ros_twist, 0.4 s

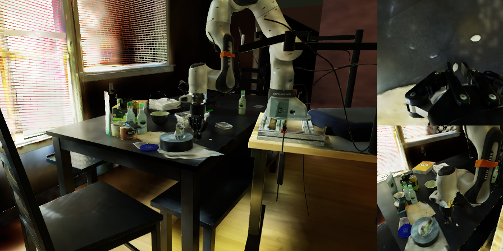R 372 223 22, 0 -1 -100, -81 59 -1, 25. Camera 9 1421 427, 31 -91 -27, -95 -32 0

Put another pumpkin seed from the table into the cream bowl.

twist: {linear: {x: -0.001, y: 0.001, z: 0.001}, angular: {x: 0.00, y: 0.00, z: 0.00}}
gripper: {position: 0.025}
